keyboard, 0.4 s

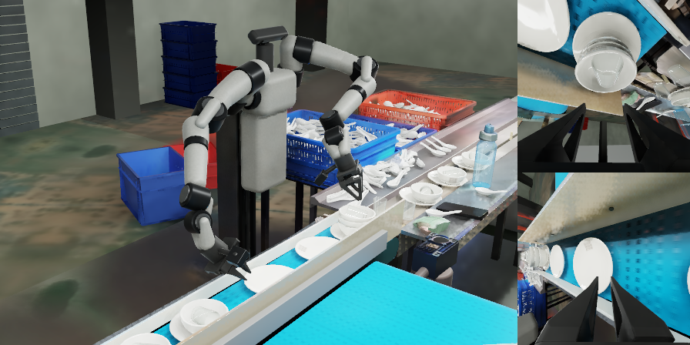R -36 761 1323, 68 71 15, -50 61 -61, 19. L 310 682 1681, 44 90 -10, 21 0 98, 60. Base. Camera 835, 0 34 94, 100 0 0

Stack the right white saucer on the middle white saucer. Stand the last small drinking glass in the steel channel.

R> d8 f28 s8 k2 e1 l7 L> d1 f39 w3 e2 l1 z2
